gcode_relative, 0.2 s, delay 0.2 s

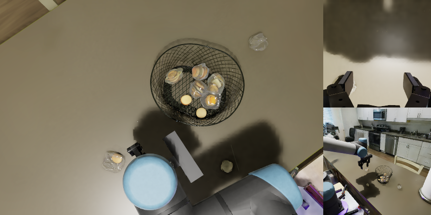R 399 88 110, 0 0 -100, -100 3 0, 63. Camera 412 60 1004, 10 -7 -99, -57 -82 0

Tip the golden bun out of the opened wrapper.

G91 G1 X18.1 Y14.9 Z-5.7 A0.0 B0.1 C11.2 S62.6
